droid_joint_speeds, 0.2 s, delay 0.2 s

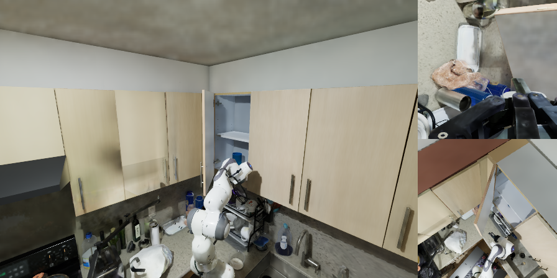R joints 7 -25 -3 -111 48 89 9, 403 223 642, -3 76 -65, 8 65 76, 0. Camera -695 -445 1285, 81 54 -20, 56 -83 0

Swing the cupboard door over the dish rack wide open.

[0.12, -0.24, 0.16, -0.38, 0.44, 0.43, -0.07, 1.00]
